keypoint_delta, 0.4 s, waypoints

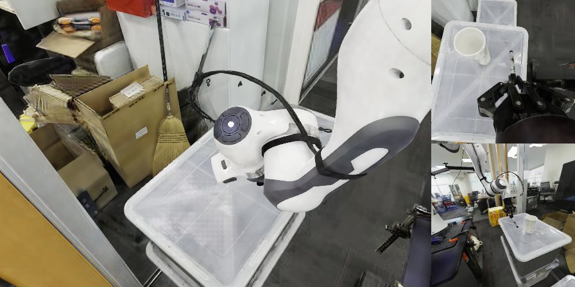R 105 589 446, 27 89 36, 83 -2 -56, 20. Camera 738, -3 70 71, 100 5 0

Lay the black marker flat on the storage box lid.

R476583489543464536511466558
